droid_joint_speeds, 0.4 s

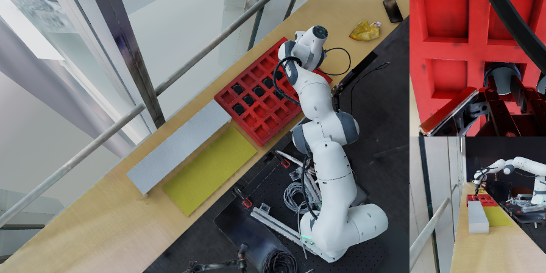R joints -23 69 -30 -57 41 124 -61, 632 -498 48, 14 1 -99, -7 100 0, 24. Camera 341 362 1466, 20 -19 -96, -67 -74 1

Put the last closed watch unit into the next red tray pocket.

[0.17, -0.31, -0.10, -0.31, -0.04, -0.06, 0.01, 0.23]
